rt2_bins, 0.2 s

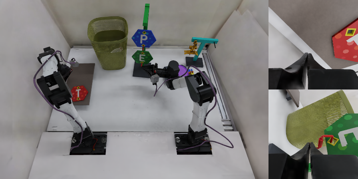R 415 -18 166, 12 99 2, 33 -6 94, 3. L 353 494 101, 16 -6 -99, -58 -81 -5, 0. Camera -190 44 943, 50 -1 -87, -1 -100 0

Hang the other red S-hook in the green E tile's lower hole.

0 128 128 128 128 128 128 255 128 128 128 128 128 128 255
